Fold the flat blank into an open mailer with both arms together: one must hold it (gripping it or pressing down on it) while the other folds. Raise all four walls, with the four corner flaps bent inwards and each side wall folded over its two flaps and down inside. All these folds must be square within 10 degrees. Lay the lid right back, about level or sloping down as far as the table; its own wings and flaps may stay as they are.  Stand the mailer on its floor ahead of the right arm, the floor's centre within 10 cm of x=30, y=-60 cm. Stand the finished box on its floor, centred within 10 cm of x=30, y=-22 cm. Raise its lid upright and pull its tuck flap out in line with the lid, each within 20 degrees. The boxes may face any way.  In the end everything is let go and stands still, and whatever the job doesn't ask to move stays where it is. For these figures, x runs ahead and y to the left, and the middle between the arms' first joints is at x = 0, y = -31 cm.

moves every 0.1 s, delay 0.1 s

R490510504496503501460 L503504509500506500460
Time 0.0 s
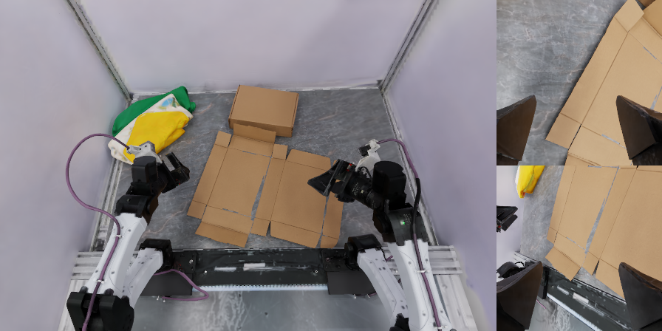C561 R544684339444545570572568514086 L431709359504562579590463524086

R479520508493506503460 L507507518501512500460
R474525511492508504460 L509509524502516500463
R473524518492514505460 L510507530504519499490
R476519526494519506460 L513503533507522499494
R478513527496520507471 L513500533508522499500
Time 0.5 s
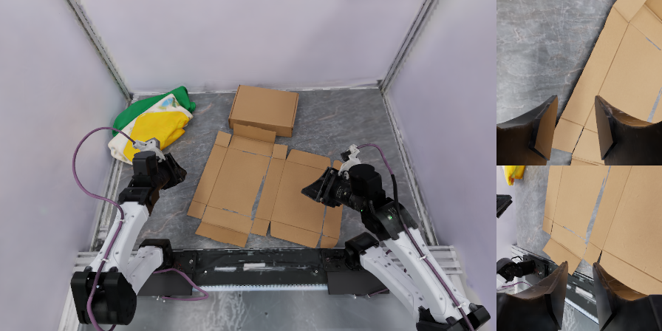C561 R535695338444555563572569504018 L432714363513565575592463516039

R475514527495519508494 L514498535509523499500
R474514527496520509500 L514493537511524499500
R473511525497518509500 L513488539512523499500
R471514524496517509500 L513487541513523499500
R470513524496518510500 L513487541513524499500
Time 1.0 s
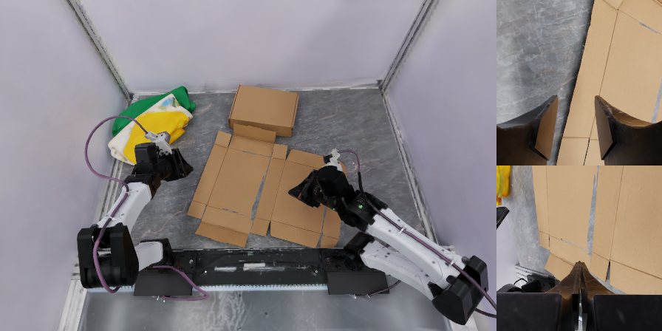C561 R525708343454563562571568483000 L436721372532566568592460495039

R471510523497517510500 L512489538512523499500
R469512522496516510500 L512491538511523498500
R468514522495516510500 L512492537511524498500
R469512521496515510500 L511493535510522498500
R465510521496515511500 L511495535510523498500
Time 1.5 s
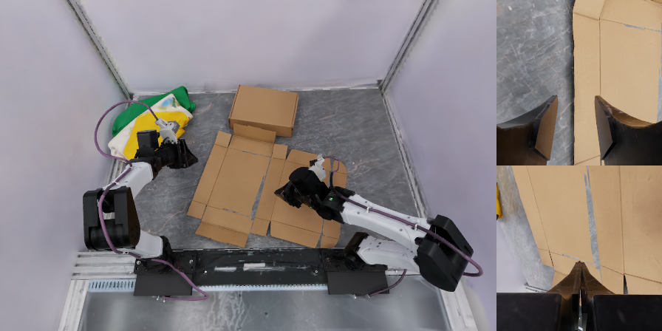C561 R515720347462570560566566464000 L440724383550562561586458472039

R462505523497515512500 L512496533509524498500
R461501524498515512500 L511496531509523498500
R459502525497515512500 L511500528507523498500
R459504525497515512500 L512503525505523497500
R461504523497514511500 L511503523504522497500
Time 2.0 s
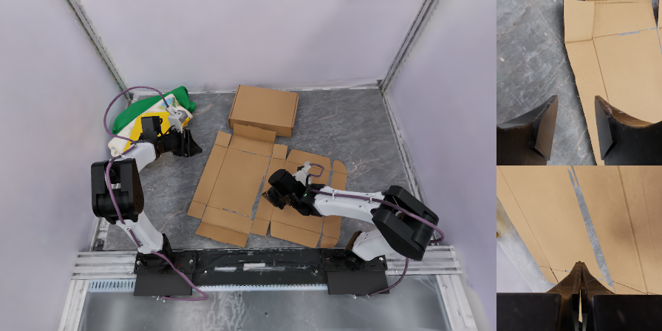C561 R505732351467576556557563447000 L443726396563558551577460450039

R471497519499511510500 L513505525504525496500
R481488514502507508500 L515507526503528496500
R487482512504505507500 L513503518503523496500
R489481510505503506500 L515505514501523496500
R490482510505503505500 L515505506500522496500
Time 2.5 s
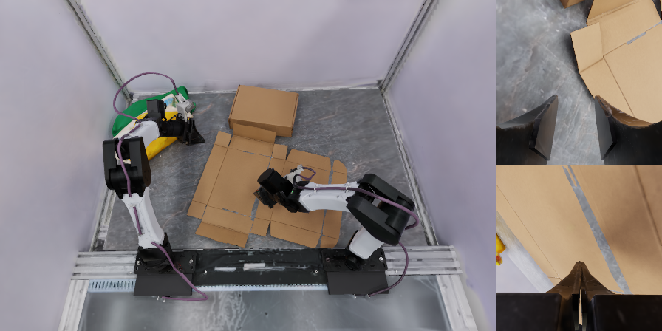C561 R499736354469578554549562439000 L445730409574556537562462432039

R490483509505502504500 L515502512501522495500
R491484508504502503500 L514503505500517495500
R494488506503501502500 L515503497498515495500
R498494503 L514500496497514495500
R501498500 L514497502499513495500
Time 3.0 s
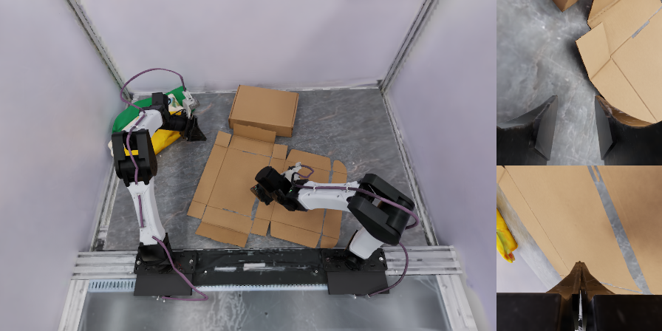C561 R496732356467575558545566440000 L446733415579556524550463421039

L513498502499512494500
L513501497497511494500
L512500497497511494500
L513498498498510494500
R501500498 L513497496498509494500
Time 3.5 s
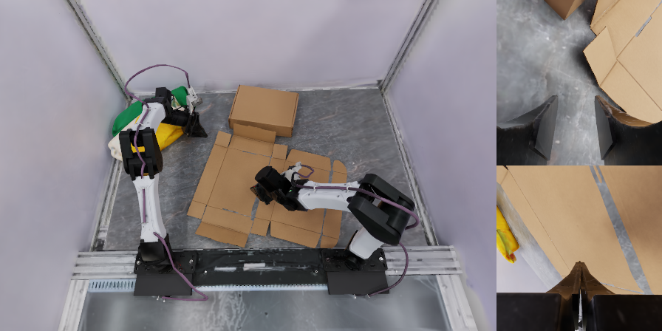C561 R496732357467574558545567440000 L447735420582556516541465416039

R501501498 L512496493497507494500
R502502498 L511495492497506494500
R502503499 L510494492497504494500
R502503499 L510494492498503494500
R501502499 L509495493498503494500
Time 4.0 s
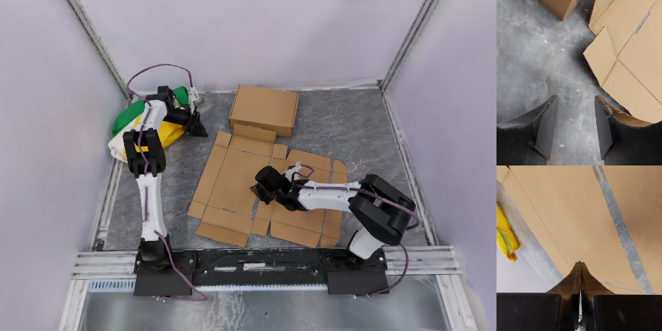C561 R496731357467574559545567441000 L448735420582556512537464414039

R501502499 L509495494498503494500
R501502499 L509495495498502495500
R501502499 L507497497499502496500
L504498498
hold
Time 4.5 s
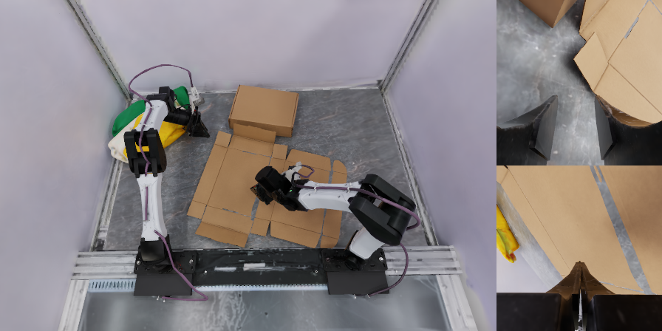C561 R496732356467574558545567440000 L450734419585552510533461414039

hold
L498500502
L498501502
L498501502
L498501501
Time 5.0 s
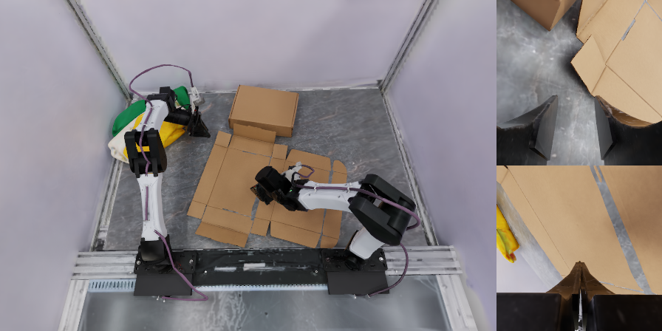C561 R496732356467574558545567440000 L451733418586551509532461414039

L498501501
L498501501
hold
R497508503 L503502501
R494515506 L507504502
R491521508500501500500 L510505502
R490525509 L512507502
R490520509 L512507501
R491512509 L512509500
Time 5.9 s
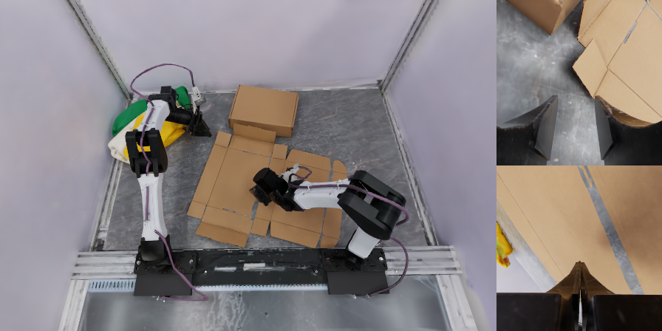C561 R495738357469576557546565440000 L453734420586550510532463413039

R492507508502501503500 L511511499497500501500
R493505507502501503500 L509511499497500501500
R495507506 L506509498497500501500
R498511504 L504506499
R499512503 L502502501
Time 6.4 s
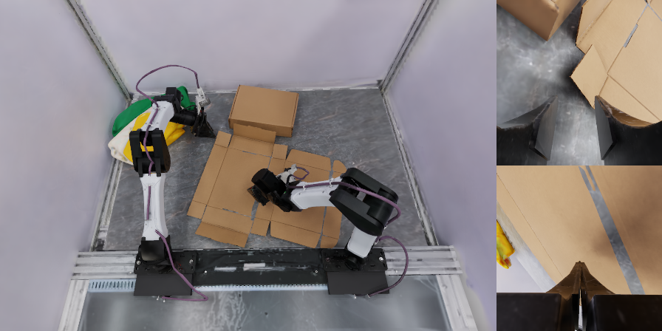C561 R493739359467574559544567441000 L456736419586550508531461413039

R500514502
R500514502
R500512502
R501511502
R500508502
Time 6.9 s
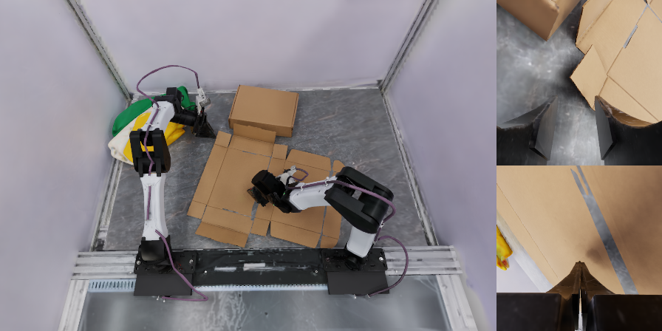C561 R493742359467574559544567441000 L456736419586550508531460414039

R500507502
R501507502
R501508501
R501507501
R501504501
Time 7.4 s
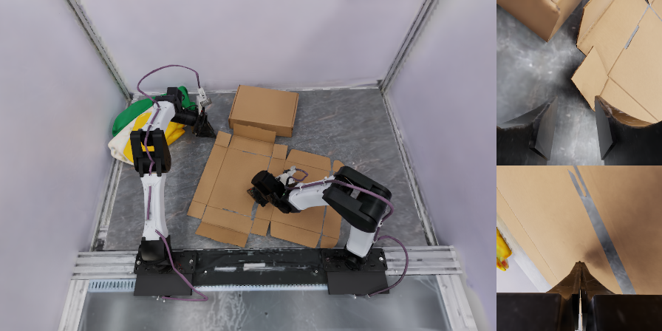C561 R492743359467574559544567441000 L456736420586551508531461414039

hold
hold
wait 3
R500503500
R500505500
R500505500
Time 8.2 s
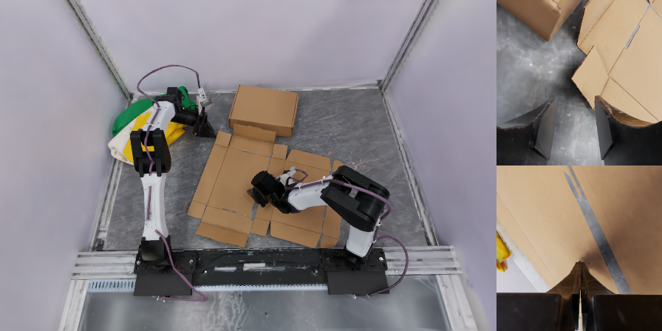C561 R492744359467574559544567440000 L456736420585551508532461414039

R501504500
R502503500
R502503499
R502504499
R501503499
R502503499
R502504499
R502503499
R502503499
R502503499
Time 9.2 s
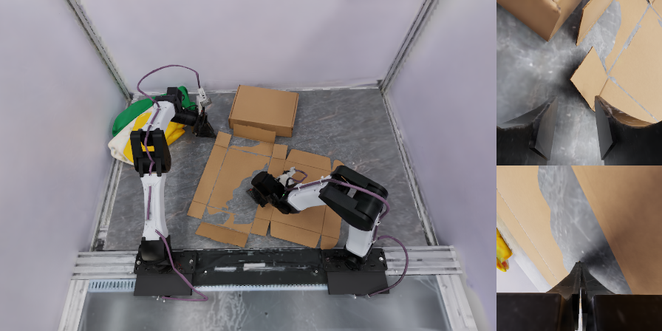C561 R492744359466573559543568441000 L456736420585551508532461414039

R502503499
R502503499
R502504499 L505506497
R502506499 L511513495
R502506499 L517515492
R503506499 L523512490
R503506498 L525501491
R504506498499500497500 L526501488502501502500
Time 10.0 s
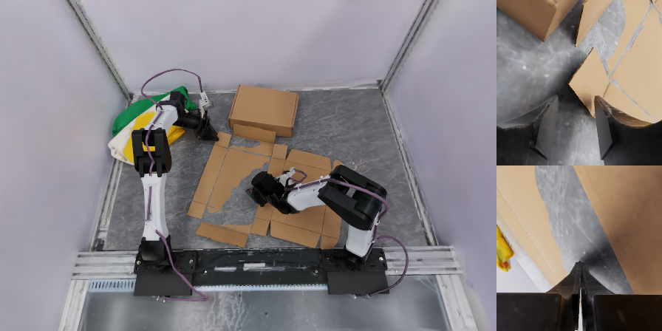C561 R491744360465573560542569441000 L460740418587549508531460414039

R504506497499500497500 L519497486506506500500
R504506498499500497500 L510493486511510498500
R504505498499500497500 L501490486516513496500
R504505498499500497500 L497487483519516494500
R504505498499500497500 L496486480519517492500
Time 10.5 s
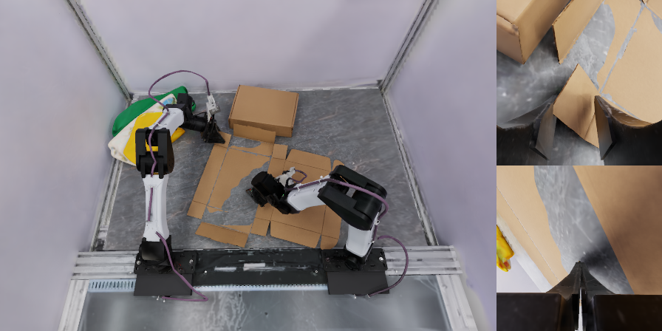C561 R491744360465572560542569441000 L466741416588547505522469407039

R504505498499500497500 L496485480517516492500
R504505498 L495484482515514491500
R504504499 L493485484514513491500
R503504499 L493486486513512491500
R503504499 L494487487513512491500
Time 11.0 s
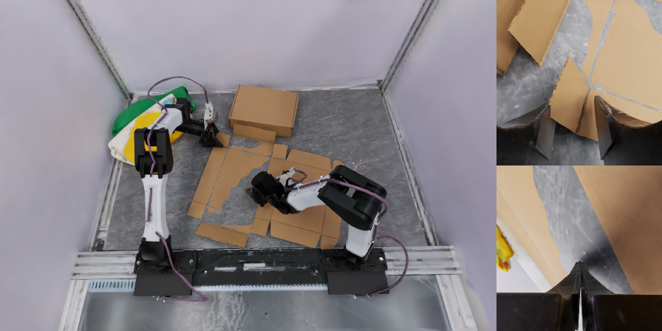C561 R491744360465572560542569441000 L465739411591542498503487401039

R503504499 L496492488509509491500
R503504499 L497498488503506493500
R503504499 L498499490500503494500
R503504499 L499497493498501495500
R503504499 L499496495498500496500
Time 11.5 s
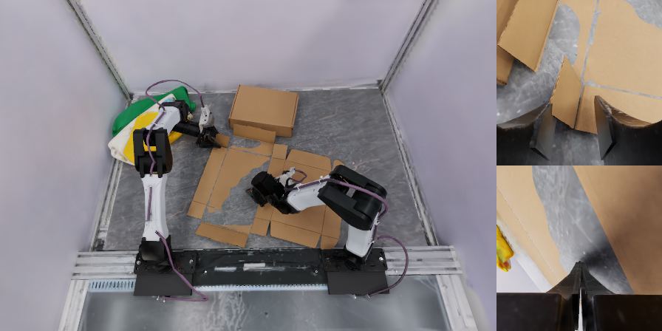C561 R491744360465572560542569441000 L464738409592539493493499400039

R503504499 L499496496497499496500
R503504499 L498497497498499497500
R503504499 L498498498498499498500
R503504499 L499500498
R503504499 L500501498
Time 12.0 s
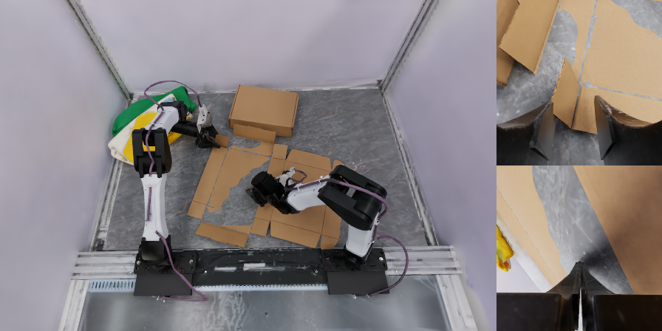C561 R491744360465572560542569441000 L463736409593536493493499400039

R503504499 L501502498
R503504499 L501502498
R503504499 L501502498
R503504499 L501502498
R503504499 L501502498
R503504499 L501502499
R504504499
R503504499
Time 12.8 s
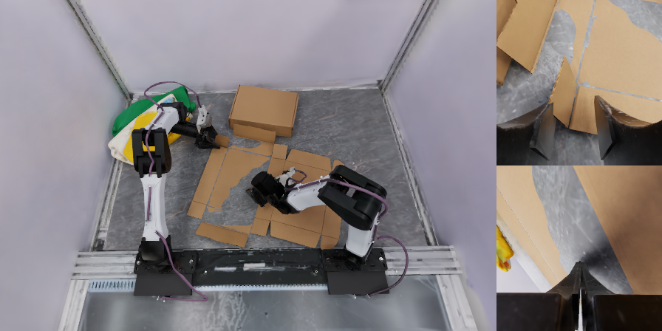C561 R491744360465572560542569441000 L463736408593535493493497400039

R503504499
R503504499 L501500501500500500461
R503504499 L501500500500500500461
R503504499 L500500500500500500474
R503504498
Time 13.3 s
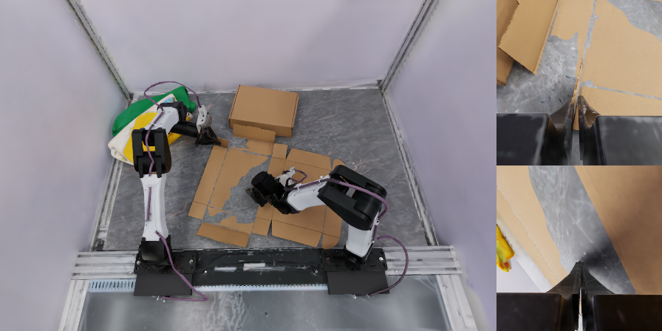C561 R491744360466572560542569441000 L463736409593535493493499400004

R503504498
R503504498
R503504498
R503504498
R503504498 L491500494
R503504498 L482500489
R503504498 L475500483
R503504498 L467500477
R504504498 L471498477497500508497
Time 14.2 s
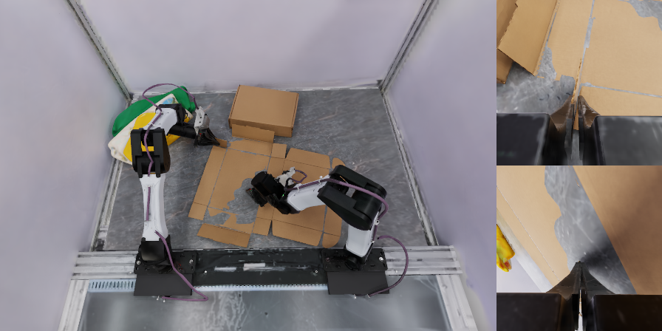C561 R491744360465572560542569441000 L461737407595532494494501400003

R504504498 L477496479498501514498
R504504498 L488494483500502523498
R504504498 L496493488501502528499
R504504498 L500493492501501532499
R504504498 L505493496501501533500
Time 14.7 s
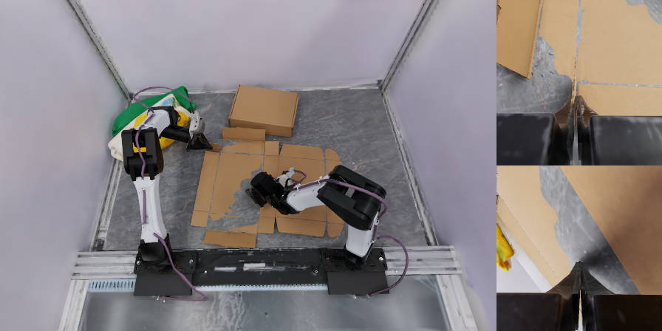C561 R491744359465572560542569441000 L455736402590544495494499400001

R504504498 L506494496501500533500
R504504498 L506496496501499532500
R504504498 L507497496502499532500
R504504498 L507498496502499532500
R504504498 L508499497502499532500
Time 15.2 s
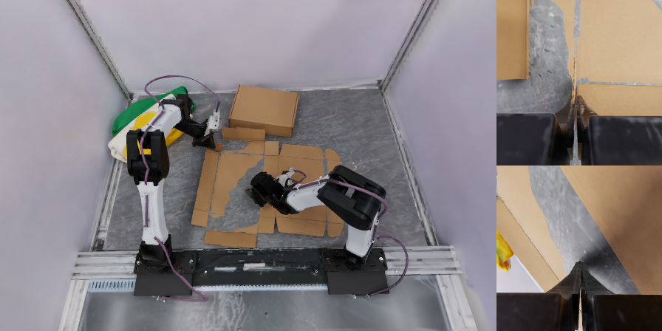C561 R491744359465572560542569441000 L458735402569572495493499400001

R504504498 L508500496502499532500
R504504498 L508501496502499532500
R504504498 L508502496502500531500
R504504498 L508503497502500531500
R504504498 L508504497501499530500
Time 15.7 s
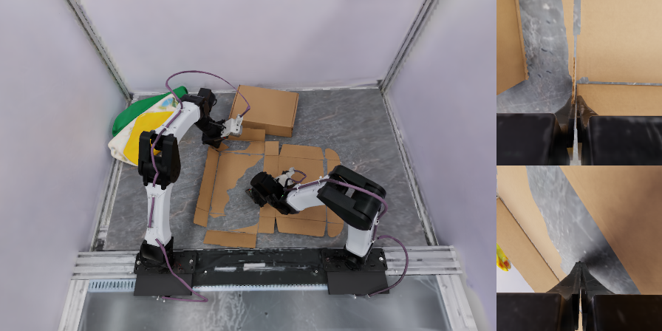C561 R491744359465572560542569441000 L462734402539592497494500400001

R504503498 L507506497501499529500
R504504498 L507507497502500529500
R504504498 L507507497502500527500
R504503498 L506508498501500526500
R504504498 L504507498501500522500
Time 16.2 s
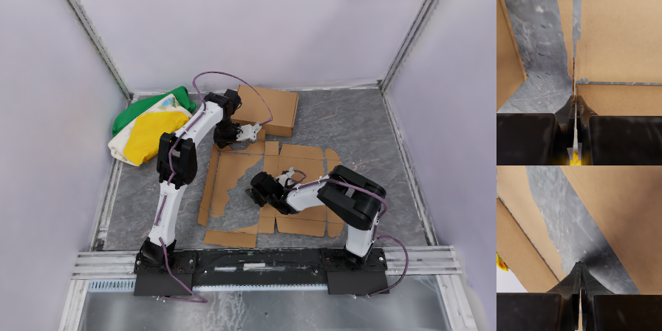C561 R491744359465572560542569441000 L466735401507600499494499400001

R504504498 L504508498501500521500
R504504498 L503508497501500521500
R504503498 L504508498501500520500
R504504498 L502507498501501514500
R504504498 L500506497500502509500
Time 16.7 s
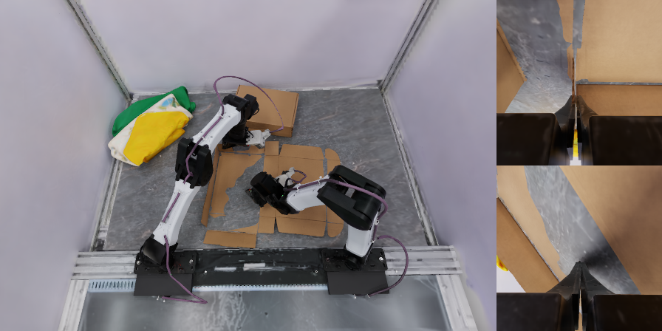C561 R491744359465572560542569441000 L468737401483599500495499400001

R504503498 L499504498499501505500
R504503498 L499505499499501503500
R504504498 L499504499500501503500
R504504498 L499504499500502503500
R504504498 L499504499499502503500
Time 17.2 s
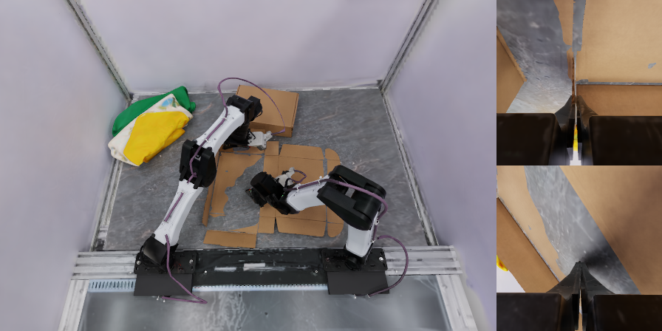C561 R491744359465572560542569441000 L468737401479598501495499400001

R504504498 L499504499
R504504498 L498503499
R504504498 L498503499
R504503498 L498503499
R504503498 L499503499
R504504498 L499503499
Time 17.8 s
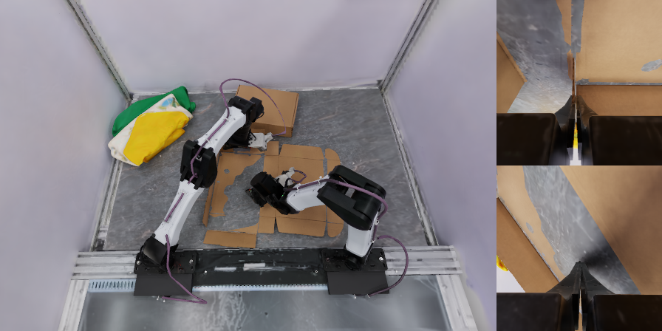C561 R491744359465572560542569441000 L468737401477597501494500400001

R504504498 L500503499
R504504498 L500503499
R504504498 L500503499
R504504498 L500502499
R504503498 L500502499
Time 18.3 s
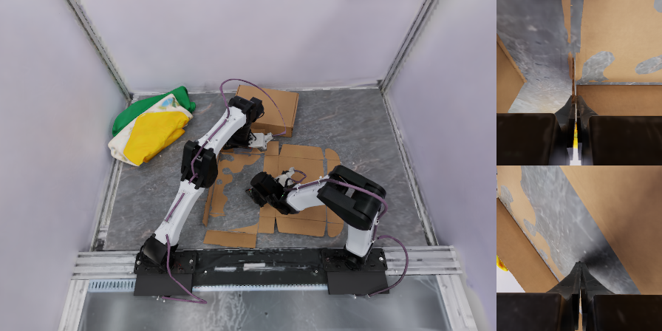C561 R491744359465572560542569441000 L469737401477597501493499400001

R504503498 L500502499
R504503498 L500502499
R504503498 L500502499
R504504498 L500502499500499500519
R504504498 L500502499500499500519
R504504498 L500501499500499500516
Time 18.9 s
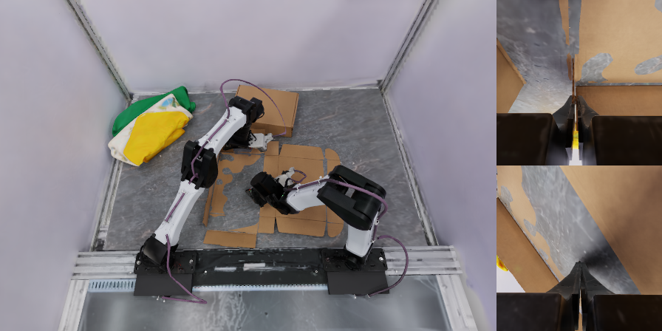C561 R491744359465572560542569441000 L469739400477597499493497400010

R504503498 L499492504504500500500
R504503498 L500484508506500499500
R504504498 L500483508506500499500
R504504498 L502479511508500498500
R504504498 L499466511510494494500
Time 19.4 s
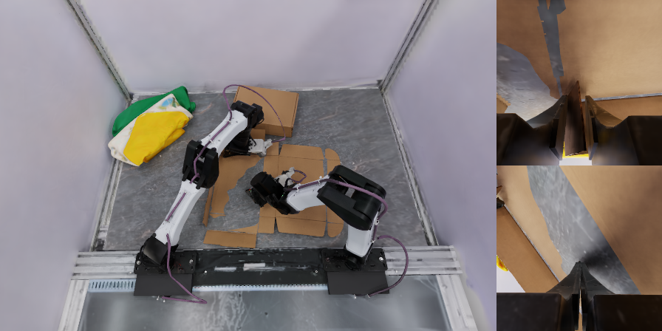C561 R491744359465572560542569441000 L468743398476597493493491401019

R504504498 L496454512512489490500
R504503498 L492446510512484487500
R504504498 L486447508511481486500
R504504498 L480466495505485482500
R504503498 L477483483500492478500
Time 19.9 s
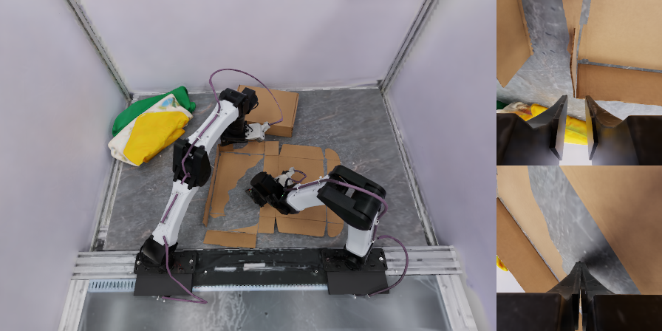C561 R491744359465572560542569441000 L466726401486599505505506400019

R504503498 L478493474497498473500
R504504498 L484490482501501468500
R504504498 L490490487503504466500
R504504498 L492494486502506466500
R504503498 L494498478502505468500
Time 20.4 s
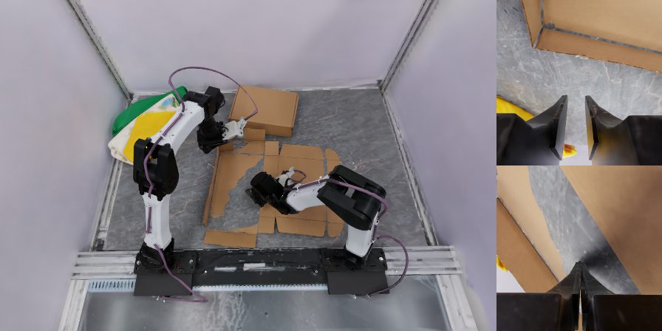C561 R491744359465572560542569441000 L453720388513599501513499401019

R504504498 L496500472502503470500
R504504498 L502500480502502477500
R504503498 L506500479504498482500
R504503498 L507504477505494486500
R504504498 L502511464503490488500
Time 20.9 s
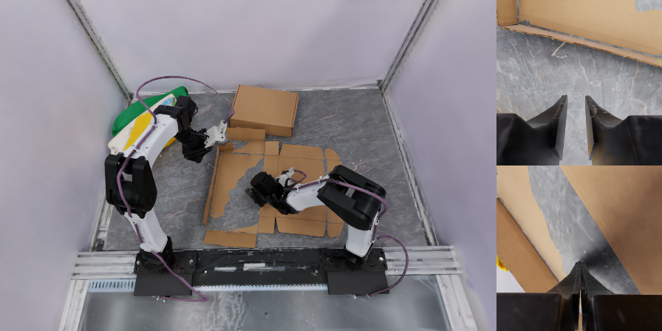C561 R491744359465572560542569441000 L448719377537593503514498401019

R504503498 L501506474502490490500
R504504498 L501503479504488489500
R504503498 L502506478503487489500
R504503498 L500513465501485489500
R504504498 L501508473501487491500
